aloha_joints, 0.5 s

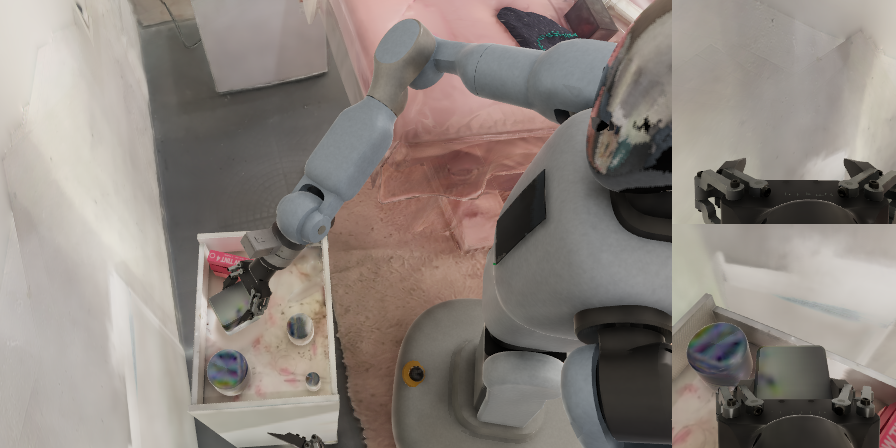R joints 1 60 -66 84 81 -25 21, 570 22 104, 49 40 -77, 64 -77 1, 75. L joints 97 -63 -72 -134 -40 34 24, 417 337 399, 93 -24 -29, -25 -97 1, 103. Camera 291 376 1224, 7 -46 -88, -99 -16 0
[1.699, -1.097, -1.253, -2.335, -0.690, 0.592, 0.418, 1.00, 0.020, 1.045, -1.147, 1.472, 1.417, -0.438, 0.371, 0.73]

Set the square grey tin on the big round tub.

[1.699, -1.097, -1.253, -2.335, -0.690, 0.592, 0.418, 1.00, 0.034, 1.261, -1.081, 1.464, 1.536, -0.512, 0.596, 0.63]
